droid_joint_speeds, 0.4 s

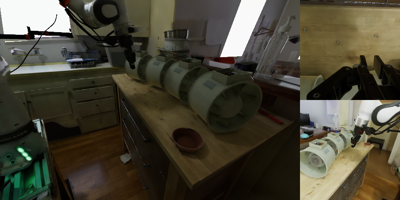R joints -3 -10 6 -131 -4 135 18, 546 16 167, 23 -4 -97, 24 97 1, 20. Camera 141 -597 321, 60 66 -45, 75 -66 3

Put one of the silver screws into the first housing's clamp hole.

[-0.01, 0.02, 0.00, 0.02, -0.01, 0.01, 0.01, 0.77]
